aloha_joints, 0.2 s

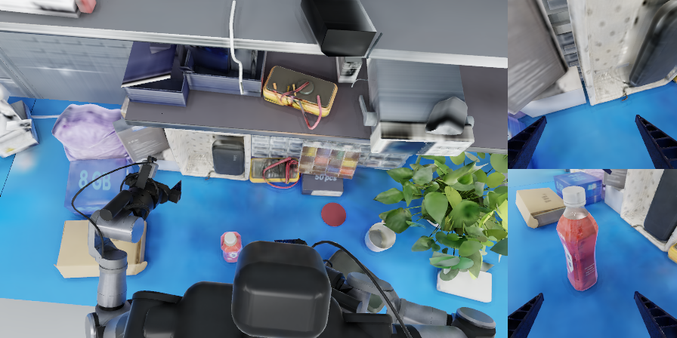R joints -13 -72 58 -143 -1 17 -56, 224 -18 149, 39 82 -41, 90 -43 0, 103. L joints -3 30 23 -127 46 74 102, 437 324 192, 79 -19 -59, -27 -96 -4, 103. Camera -11 15 1320, 40 3 -91, 8 -100 1
[-0.048, 0.521, 0.406, -2.216, 0.804, 1.294, 1.778, 1.00, -0.219, -1.256, 1.019, -2.502, -0.021, 0.303, -0.979, 1.00]

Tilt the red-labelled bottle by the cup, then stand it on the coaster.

[-0.048, 0.521, 0.406, -2.216, 0.804, 1.294, 1.778, 1.00, -0.268, -1.239, 1.050, -2.486, -0.043, 0.309, -0.990, 1.00]
